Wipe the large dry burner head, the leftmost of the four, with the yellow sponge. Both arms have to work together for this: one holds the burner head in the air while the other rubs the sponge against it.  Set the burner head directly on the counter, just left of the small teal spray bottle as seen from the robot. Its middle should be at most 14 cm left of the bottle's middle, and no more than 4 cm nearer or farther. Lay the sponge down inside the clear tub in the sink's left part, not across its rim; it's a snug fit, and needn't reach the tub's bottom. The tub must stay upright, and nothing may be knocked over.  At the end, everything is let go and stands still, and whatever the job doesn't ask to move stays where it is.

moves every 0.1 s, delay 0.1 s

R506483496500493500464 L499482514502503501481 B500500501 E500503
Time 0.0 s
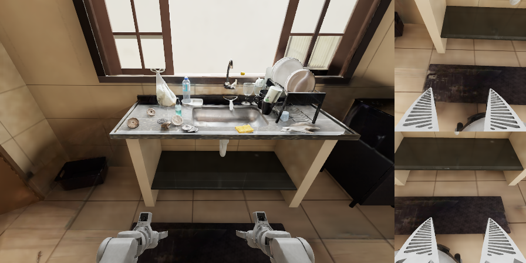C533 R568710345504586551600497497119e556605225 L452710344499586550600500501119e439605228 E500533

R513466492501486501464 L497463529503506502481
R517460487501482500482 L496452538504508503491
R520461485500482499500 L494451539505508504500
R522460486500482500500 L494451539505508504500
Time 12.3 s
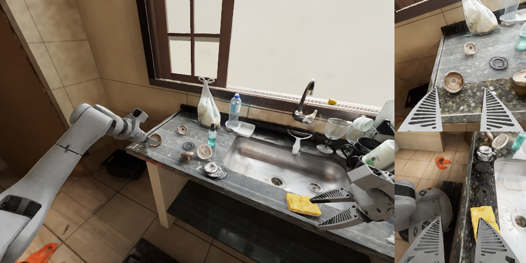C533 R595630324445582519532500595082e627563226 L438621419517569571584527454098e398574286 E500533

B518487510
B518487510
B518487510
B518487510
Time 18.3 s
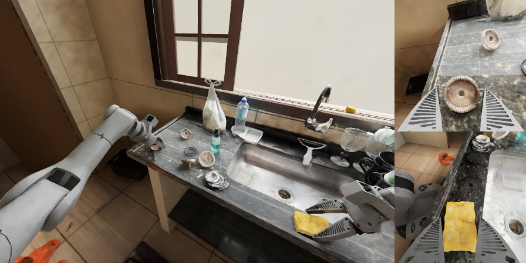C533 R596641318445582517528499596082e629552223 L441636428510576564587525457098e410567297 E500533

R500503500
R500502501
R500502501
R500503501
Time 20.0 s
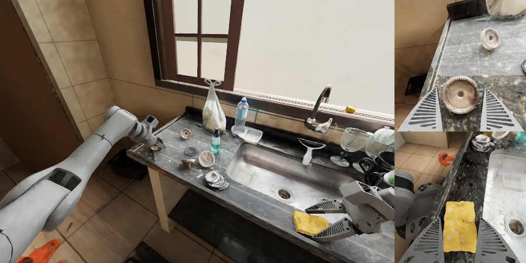C533 R596642319445582517528499596083e629552224 L441637428511576564587524457098e411567297 E500533

R500499500500500500491 L499502500500500500491
R500499500500500500491 L499501500500500500491
R500500500500500500481 L498501500499499500481
R500500500500500500481 L498500500499499500481
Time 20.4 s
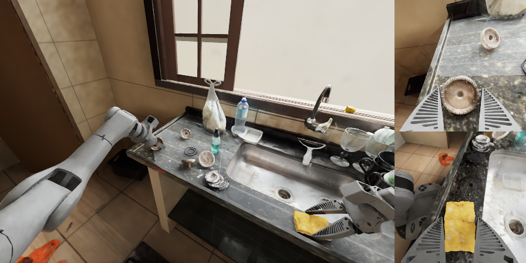C533 R596642319445582517528499596071e629552224 L441638428511576564587524457086e411567297 E500533

R500500500500500500481 L498500500500500500481
R500500500500500500481 L499500500500500500491
R500500500500500500491 L500500500500500500491
R500500500500500500491 L501500500500500500491
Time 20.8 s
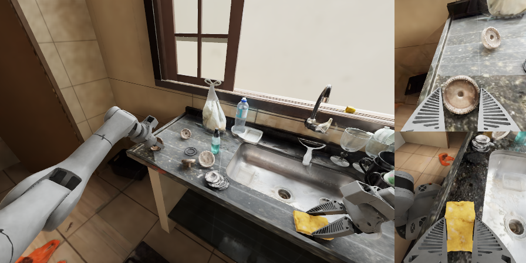C533 R596642319445582517528499596062e629552224 L441638428510576564587524457083e411567297 E500533

R500500500500500500491
hold
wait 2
R500483500 L499478500
R500466500 L499456500
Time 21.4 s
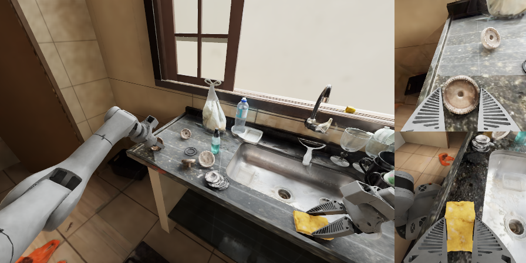C533 R596640319445582517528499596062e629552223 L441637428511576564587524457083e411566298 E500533

R491462509506502502490 L511444508502496494490
R483463518512504503490 L523446513504492487490
R477464528515506503490 L538455516505491485490
R473465533516506503490 L546463516505492485490
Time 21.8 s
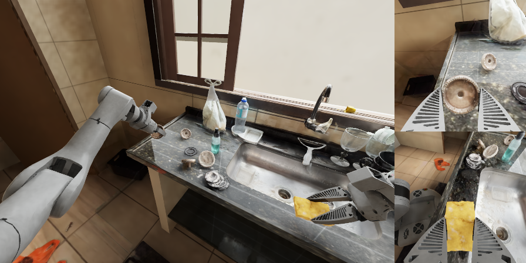C533 R594628331444578528531489594062e631556225 L447620438513573568593515466083e416567307 E500533

R470464535516505503490 L551466516504493484490
R471463535516505503490 L550466517504492484490
R480476524512504503490 L536481505503494488490
R488490512508503502490 L523495492502497493490
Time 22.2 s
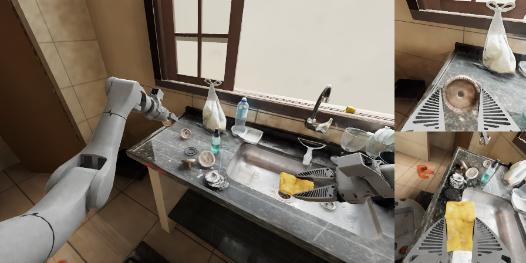C533 R583616344444568547538470588062e629559220 L463606445519564574597497478083e428572310 E500533

R491497507506502502490 L511503486501497495490
R491498506506501501490 L509504486501497495490
R491498507506501501490 L501503487501496496490
R491498506506501501490 L506504487501498496490
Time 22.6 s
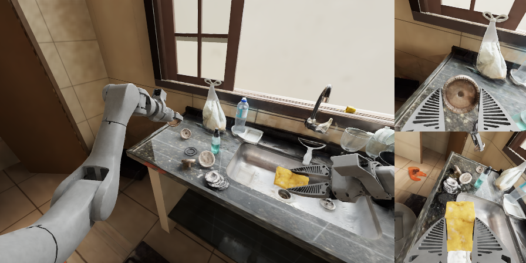C533 R580614348445563555542464583062e627561217 L469604441521560577598489482083e430579306 E500533

R492497506506501501490 L506503488501498496490
R491497506506501502490 L508503487501497495490
R491497507506501502490 L509503486501497495490
R491497508506502501490 L511503486501497494490
